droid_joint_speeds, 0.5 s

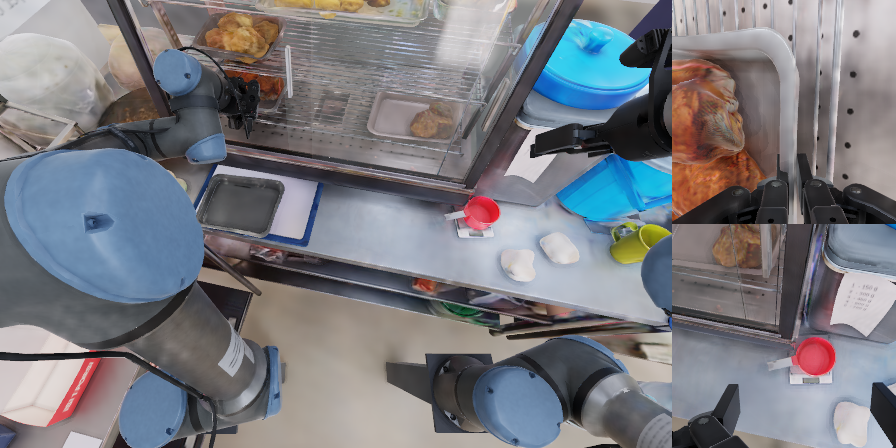R joints -71 -54 -113 -76 81 15, 375 -364 416, 47 -1 -88, 0 -100 1, 87. L joints -79 -108 -106 -20 77 107, 712 251 199, 59 -12 -80, -78 15 -60, 8. Camera 75 2 767, 43 0 -90, 0 -100 0

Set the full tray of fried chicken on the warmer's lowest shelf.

[0.00, 0.00, 0.00, 0.00, 0.00, 0.00, 0.00, -0.01, -0.06, 0.04, 0.01, 0.01, -0.01, 0.97]
